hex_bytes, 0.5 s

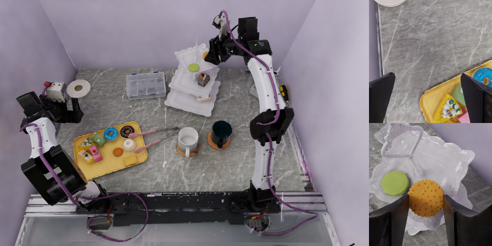R 119 635 709, -71 45 54, 61 2 79, 47. L -457 784 519, 8 59 81, 100 -1 -10, 90. Camera 944, 2 86 52, 100 -2 0

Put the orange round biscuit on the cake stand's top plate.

74480385B8047DF83496A800800800800800800020
